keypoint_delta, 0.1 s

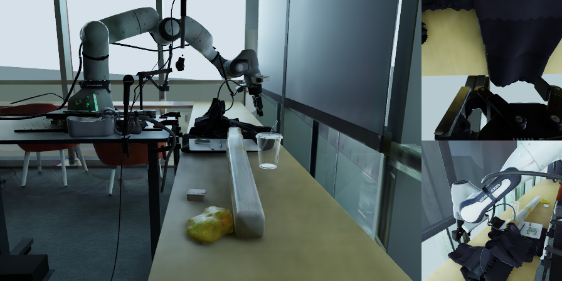R 266 265 1838, 22 98 0, -1 0 100, 75. Camera 365, 0 22 98, 100 0 0

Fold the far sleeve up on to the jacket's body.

R501514495505498509505498490
